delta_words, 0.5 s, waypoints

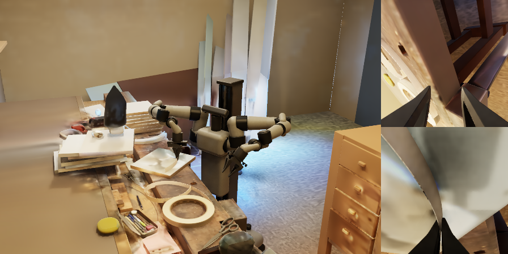R -69 816 1759, -1 96 -27, 100 -1 -6, 1. L 173 811 1586, -60 75 -27, 79 61 -5, 34. Base. Camera 913, 0 34 94, 100 0 0

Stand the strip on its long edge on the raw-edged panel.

R left 1 near 1 tipaway 0 open 39 L open 1 B500500500
